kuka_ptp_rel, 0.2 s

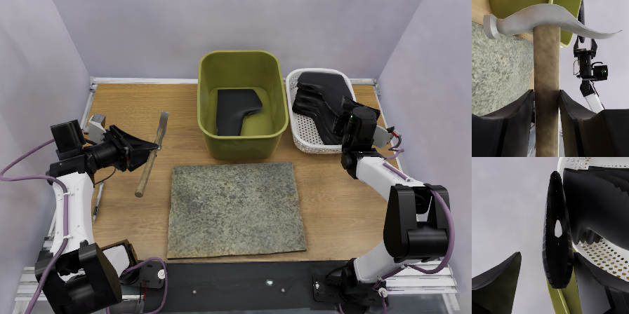R joints 5 91 51 23 20 95, 488 -283 199, 92 -25 -29, -28 7 -96, 59. L joints 24 60 46 -31 58 -48, 270 256 235, 69 -61 -38, 26 -28 93, 28. Camera -169 18 940, 52 2 -85, 7 -100 2

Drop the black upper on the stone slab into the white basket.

R: PTP_REL {A1 -0.42, A2 0.53, A3 6.36, A4 -12.42, A5 -1.34, A6 2.22}
R: GRIP(85.9)
L: PTP_REL {A1 -0.31, A2 -0.29, A3 -0.20, A4 -1.51, A5 -4.94, A6 7.27}
L: GRIP(0.0)
